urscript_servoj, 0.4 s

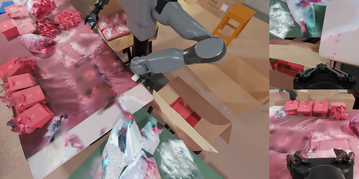R joints 45 -62 -107 138 40 -19 -17, 301 -337 492, 80 20 -56, 24 -97 0, 89. L joints 129 5 -62 -125 -148 32 -77, 188 404 390, -18 25 -95, 20 -94 -29, 0. Camera 502 707 1284, -22 -37 -90, -83 55 -2
servoj([0.7796, -1.0906, -1.8632, 2.4019, 0.7068, -0.3300, -0.2919]) # right
rq_move(0) # right
servoj([2.2494, 0.0802, -1.0841, -2.1780, -2.5816, 0.5530, -1.3504]) # left
rq_move(255) # left

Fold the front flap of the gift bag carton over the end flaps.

servoj([2.2571, 0.1591, -1.0830, -2.0993, -2.6368, 0.5675, -1.3795]) # left
